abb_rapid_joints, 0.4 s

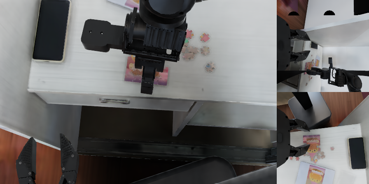R joints -88 -25 104 -95 -114 69 -27, 371 -65 42, -1 0 -100, 90 -44 -1, 64. L joints 67 32 -6 -141 7 -10 21, 266 175 142, 95 -15 -26, -17 -99 -2, 50. Camera 149 33 797, 24 -7 -97, -30 -95 0
T_ROB_R: MoveAbsJ [-87.6,-25.2,103.8,-94.9,-113.7,69.4,-26.9], vmax, fine, tool0;
T_ROB_R: g_MoveTo 63.9;
T_ROB_L: MoveAbsJ [67.0,31.7,-6.4,-140.8,6.5,-9.9,20.6], vmax, fine, tool0;
T_ROB_L: g_MoveTo 50.1;

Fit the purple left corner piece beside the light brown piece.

T_ROB_R: MoveAbsJ [-89.8,-31.1,105.8,-101.5,-114.1,68.5,-27.6], vmax, fine, tool0;
T_ROB_R: g_MoveTo 70.3;
T_ROB_L: g_MoveTo 50.0;
